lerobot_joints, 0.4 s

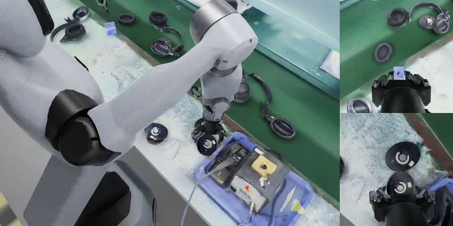R joints -117 -74 36 105 115 -26 -13, 377 -279 9, -7 -9 -99, 76 -65 1, 89. L joints 104 41 -27 -73 -91 24 41, 517 527 137, 22 -12 -97, -50 -87 0, 30. Camera -58 -512 971, 38 39 -84, 72 -70 0
{"right_j1.pos": -117.4, "right_j2.pos": -73.6, "right_j3.pos": 35.5, "right_j4.pos": 105.3, "right_j5.pos": 114.7, "right_j6.pos": -26.3, "right_j7.pos": -12.6, "right_grip.pos": 100, "left_j1.pos": 104.4, "left_j2.pos": 40.9, "left_j3.pos": -26.8, "left_j4.pos": -72.6, "left_j5.pos": -91.3, "left_j6.pos": 23.9, "left_j7.pos": 40.7, "left_grip.pos": 33}

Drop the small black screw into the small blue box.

{"right_j1.pos": -117.5, "right_j2.pos": -73.6, "right_j3.pos": 35.5, "right_j4.pos": 105.3, "right_j5.pos": 115.3, "right_j6.pos": -26.3, "right_j7.pos": -12.4, "right_grip.pos": 55, "left_j1.pos": 104.4, "left_j2.pos": 40.9, "left_j3.pos": -26.8, "left_j4.pos": -72.6, "left_j5.pos": -91.3, "left_j6.pos": 23.9, "left_j7.pos": 40.7, "left_grip.pos": 34}
